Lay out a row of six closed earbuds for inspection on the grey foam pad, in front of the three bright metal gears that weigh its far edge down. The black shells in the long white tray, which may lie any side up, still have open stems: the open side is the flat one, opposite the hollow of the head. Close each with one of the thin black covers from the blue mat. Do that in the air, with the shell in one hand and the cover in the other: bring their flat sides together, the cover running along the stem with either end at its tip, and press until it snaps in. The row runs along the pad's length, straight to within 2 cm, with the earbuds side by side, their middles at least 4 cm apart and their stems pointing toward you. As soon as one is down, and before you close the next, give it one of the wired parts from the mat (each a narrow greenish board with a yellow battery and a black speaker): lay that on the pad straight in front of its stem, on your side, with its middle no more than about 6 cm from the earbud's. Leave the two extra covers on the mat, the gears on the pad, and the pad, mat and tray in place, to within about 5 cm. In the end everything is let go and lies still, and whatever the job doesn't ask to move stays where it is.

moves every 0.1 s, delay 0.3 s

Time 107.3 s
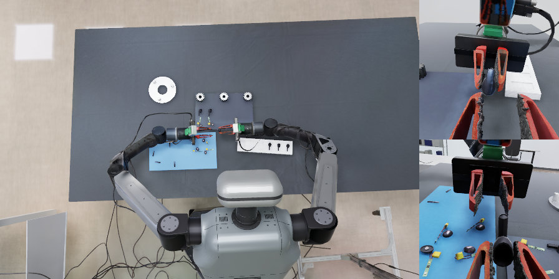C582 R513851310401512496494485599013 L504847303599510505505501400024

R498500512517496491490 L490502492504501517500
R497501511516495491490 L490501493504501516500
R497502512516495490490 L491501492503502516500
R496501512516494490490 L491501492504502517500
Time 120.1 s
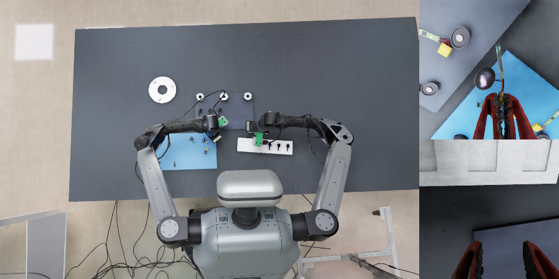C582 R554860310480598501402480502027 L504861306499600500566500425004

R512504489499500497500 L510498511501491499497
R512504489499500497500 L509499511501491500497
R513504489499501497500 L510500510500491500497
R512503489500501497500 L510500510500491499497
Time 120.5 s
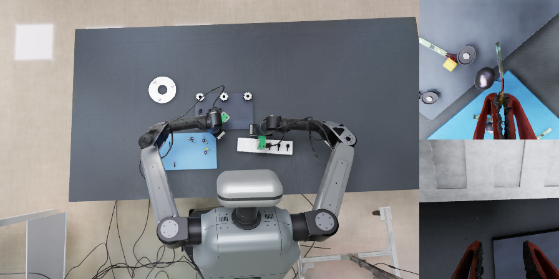C582 R558861307483599501401483503027 L507862308500600500575500434004

R513504489500500496500 L509500509501492499497
R513504489499500497500 L507500508501493500497
R512504489499501497500 L505499506500496500497
R512503490499501497500 L504499504500498500497
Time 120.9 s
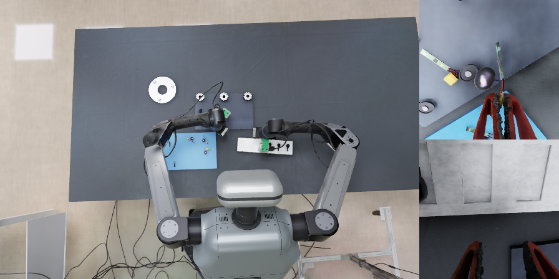C582 R563861303488599502401488504027 L510863311500600500583500444004

R507503492 L502499504
R507503493500500498500 L502499503501498499497
R508503493 L501499503
R508503491499500498500 L501499503500498500497
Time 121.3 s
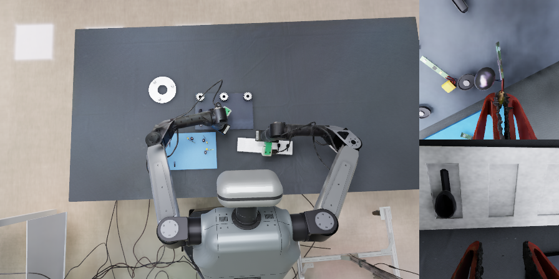C582 R567861300491600501401491504027 L512863313499600500585500447004

R506503494 L500499503
R505503495499500498500 L501500503500498500497
R506503494 L502500503
R504503495 L501500502501498500497
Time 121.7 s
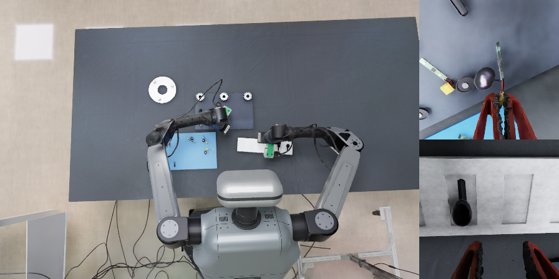C582 R570862298494600501400494505027 L512863313500600500586500449004

R504503496 L502500502501498500497
R503503496500501499500 L502500503500498500497
R504503495 L503501502500497499497
R504503495499500499500 L502502503500497499497
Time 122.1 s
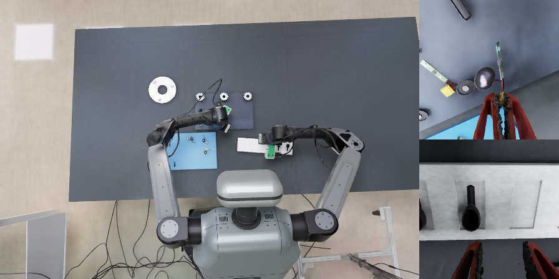C582 R571862298494600501400494505027 L513863314500600501587501451004

R504502495 L501502502500497500497
R504502495500500498500 L501502502500497500497
R504503495 L502502502500498500497
R503503495 L502503502500497500497
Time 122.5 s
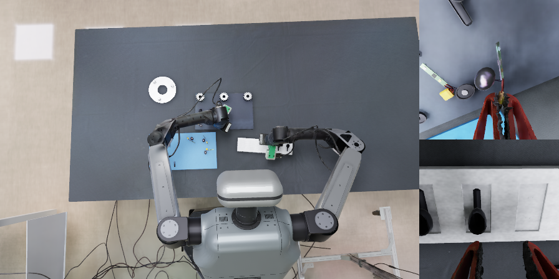C582 R572862297495600502400495506027 L513864315500600501589500454004

R502502496 L501502501
R503502497 L501502501
R503503497499500499500 L501502502500498499497
R503503497 L501502501
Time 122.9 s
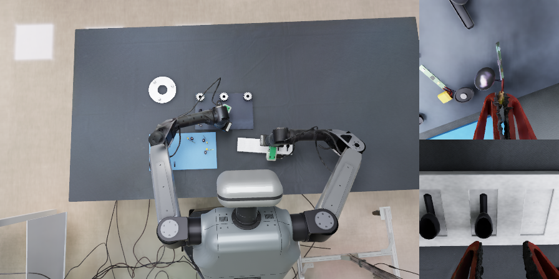C582 R573862296497600502400497505027 L514865315499600500590501456004

R502502496 L501502501
R503502496 L501503501
R503503496 L501502502
R503503496499500498500 L501502501
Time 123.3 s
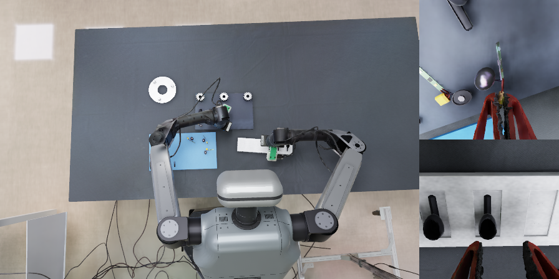C582 R574862295497600502400497506027 L514865315500600500591500458004

R503502495 L501502501
R502502495 L501503501
R502503495 L501503502
R503503496 L501502501
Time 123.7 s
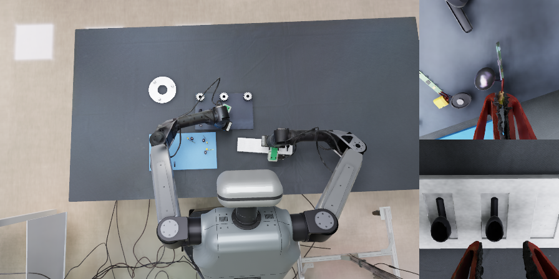C582 R575862295499600502400499506027 L514866315500600500591500458004

R502502497
R501502498
R500502498
R500502498
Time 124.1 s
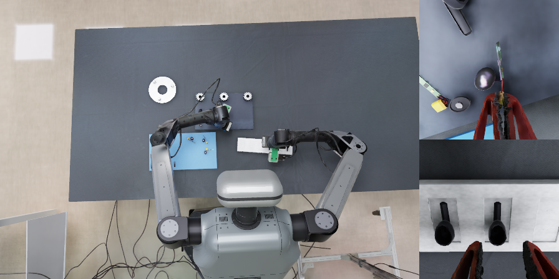C582 R576862294499600501400499506028 L514867316500600500591500458004

R500502498
R500502498
hold
hold
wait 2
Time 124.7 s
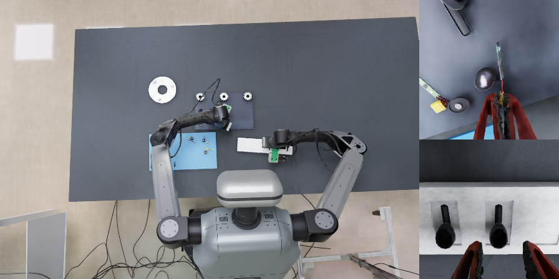C582 R576863293499600501400499506028 L514867316500600500591500458004

L500500500500500501518
L500500500500500500518
L501500500500500500512
hold
L499499500
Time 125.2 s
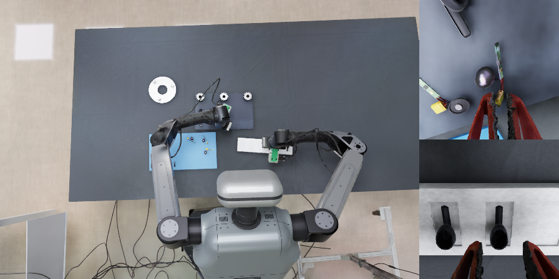C582 R576863293499600501400499506028 L515867316500600501591500459020

L500497500
L500492500
L500488501
L499484502
L499483502
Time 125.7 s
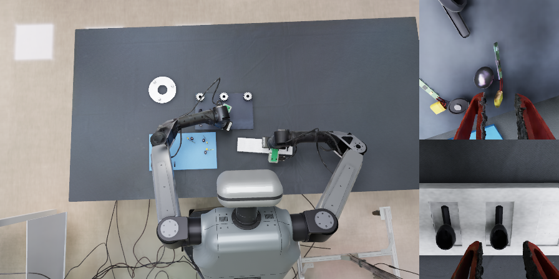C582 R576863293499600501400499506028 L515866316500600500591500459020

L499483502
L498484503
L497484503
L497483503
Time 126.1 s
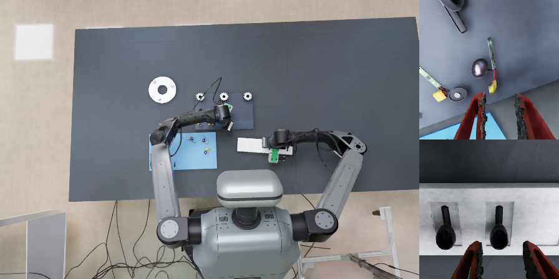C582 R576863293499600501400499506027 L516861315501600500591500458020

L497483503
L497483503
L497489502
L497494502
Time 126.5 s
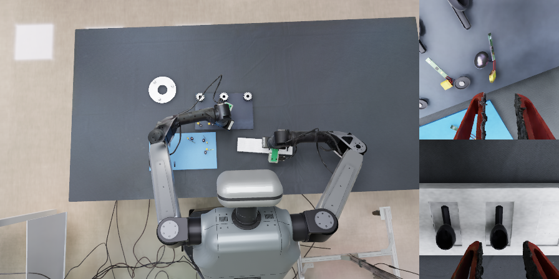C582 R576863293499600501400499506028 L516856316501600500591499458020

L498497501
L498498501
L498498501
L498498501
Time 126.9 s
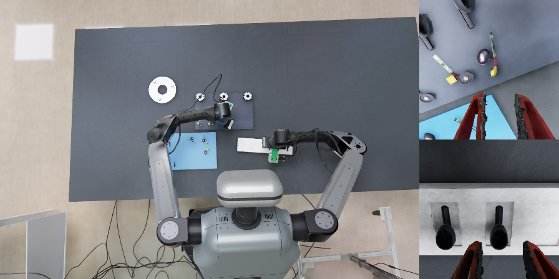C582 R576863293499600501400499506028 L515854316500600501591500458020

L499498501
hold
hold
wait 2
L495502500
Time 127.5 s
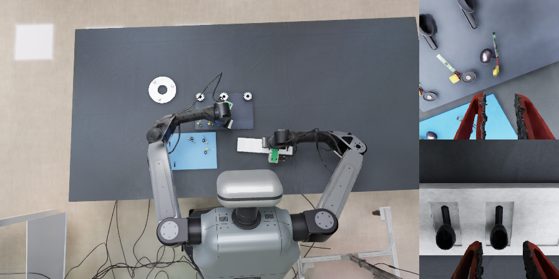C582 R576863293499600501400499506028 L515853316500600501591500458020

L480506499500496500500
L460512496500491499500
L439518492499486499500
L424522485498483500500
L416522479499481501500
L414520471499481500500
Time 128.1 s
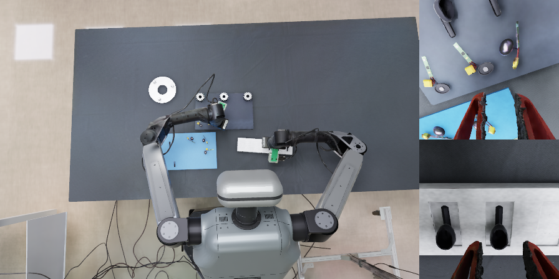C582 R576863293499600501400499506028 L504856314501600501594499467020

L417516465499481500500
L423512462499482501500
L435509463499485502500
L451506469499488502500
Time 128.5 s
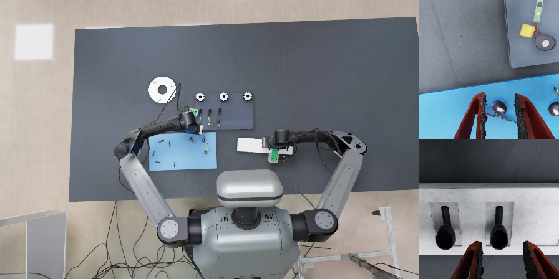C582 R576863293499600501400499506028 L474862304502600501600498492020

L469504479499493501500
L487502490
L497502497
L501502499
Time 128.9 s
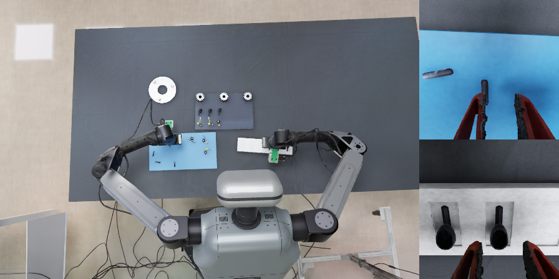C582 R576863293499600501400499506028 L454864293499600500600501508020

L501502499
L502502499
L502502499
L501502499
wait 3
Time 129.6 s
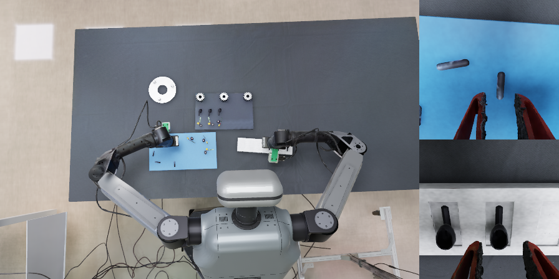C582 R576863293499600501400499506028 L454864292499600500600500509020

hold
R500501500 L500502501
R500502500 L500503501
R501503500500501499500 L500504501
R501504501 L501504501
R501504501 L500504501
R500504501 L500504501
R500503502 L500503501
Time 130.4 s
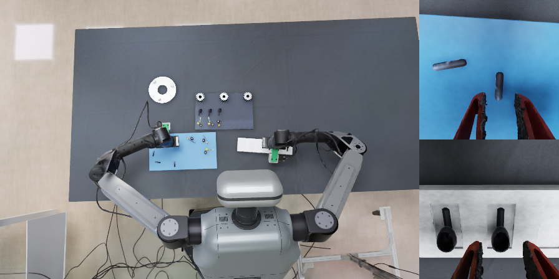C582 R576864293500600501400500506028 L454865292500600500600500508020

R500503502 L500503501
R500504502 L500503502
R500503501 L500503501
R499503501 L500503501
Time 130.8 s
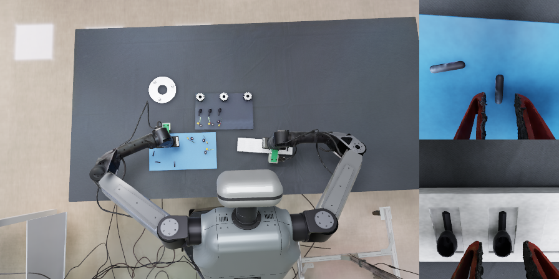C582 R577865293500600501400500506028 L454866292500600500600500508020

R499504502 L500504501
R500503501 L500503501
R500503501 L501503501
R500504502 L500503501
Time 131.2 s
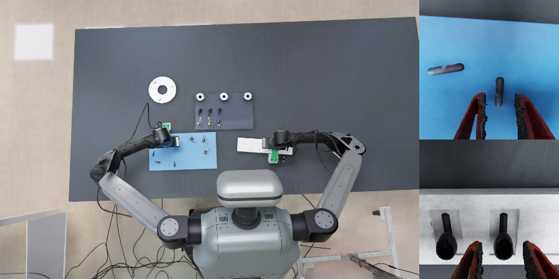C582 R577866293500600501400500506028 L454867292500600500600500508020

R500503502 L500503501
R499503501 L500503501
R499504501 L500504502
R499503501 L500503501
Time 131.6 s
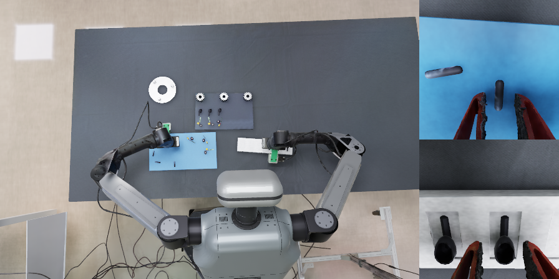C582 R577867293500600501400500506028 L454868292500600500600500508020

R499502502
R499501502
R500501502
R500501502
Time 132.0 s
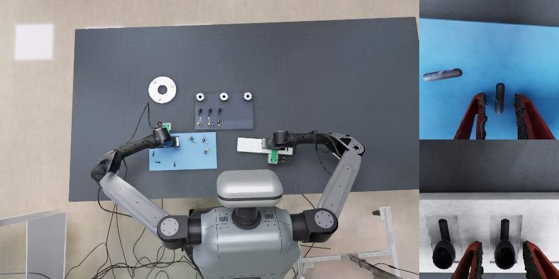C582 R577867293500600501400500507028 L454869292500600500600500508020

R500501502
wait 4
R500500500500501500495 L500501501500500500495
R499500500500501500495 L500501500500500500495
R500500500500500500490 L500501500500499500491
R500500500500500500490 L500501500500499500492
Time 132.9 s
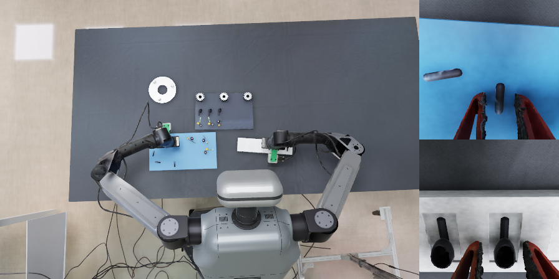C582 R577868293500600501400500507025 L454869292500600500600500508018

R500500500500501500491 L500501499500500500494
R500500500500501500493 L500501499500500500495
R500500500500500500494 L500501498499500500495
R500500500500500500495 L500501498499500500495
